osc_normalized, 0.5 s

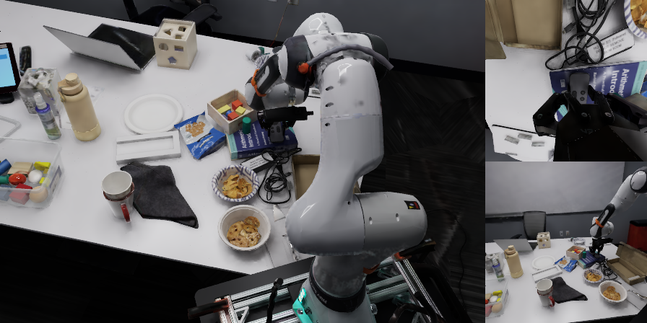R 635 -102 65, 1 -1 -100, 20 98 -1, 46. Camera -365 333 1159, 62 -20 -76, -29 -96 1

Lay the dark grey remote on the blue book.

[0.002, 0.001, 0.002, 0.002, -0.004, 0.002, 0.86]
